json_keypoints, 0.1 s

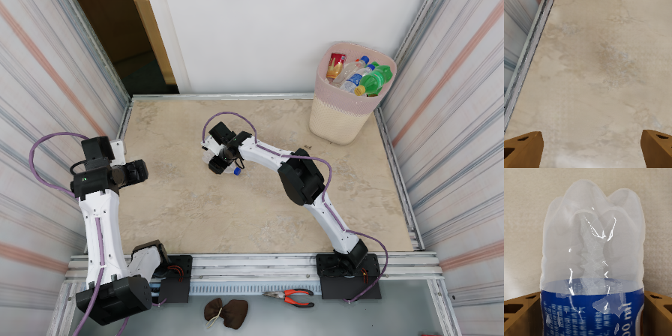R 393 134 32, 24 41 -88, 86 -52 0, 55. L 231 377 238, 54 17 -83, 30 -95 0, 63. Camera -166 0 962, 49 0 -87, -1 -100 -1
{"right": {"points": [363.1, 85.0, 136.9, 360.3, 153.9, 31.7, 424.7, 114.9, 31.4]}, "left": {"points": [166.3, 356.9, 336.8, 243.0, 337.4, 237.5, 218.1, 416.7, 237.5]}}

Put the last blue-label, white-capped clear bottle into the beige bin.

{"right": {"points": [375.4, 53.4, 208.0, 385.0, 123.7, 105.1, 441.7, 81.7, 105.8]}, "left": {"points": [166.2, 356.8, 336.8, 242.9, 336.9, 237.3, 217.8, 417.2, 237.5]}}
